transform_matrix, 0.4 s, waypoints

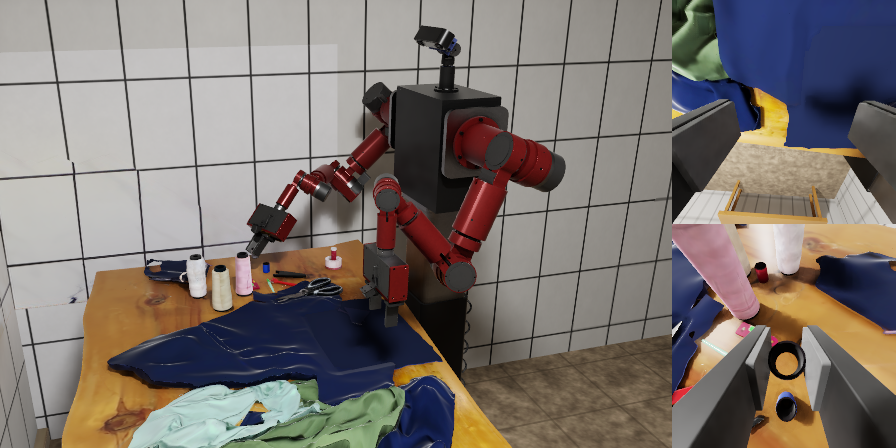R 535 -208 91, 64 30 -70, 43 -90 0, 22. L 379 438 162, 1 0 -100, 1 -100 0, 78. Camera 945 1678 875, -32 -88 -34, -94 34 0
right matrix: 0.636 0.426 0.644 0.535 0.298 -0.905 0.305 -0.208 0.712 -0.002 -0.702 0.091; gripper: 0.022
left matrix: 1.000 0.011 0.012 0.379 0.011 -1.000 -0.003 0.438 0.012 0.003 -1.000 0.162; gripper: 0.078

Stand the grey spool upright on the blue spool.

right matrix: 0.641 0.425 0.639 0.493 0.297 -0.905 0.303 -0.228 0.707 -0.004 -0.707 0.071; gripper: 0.017
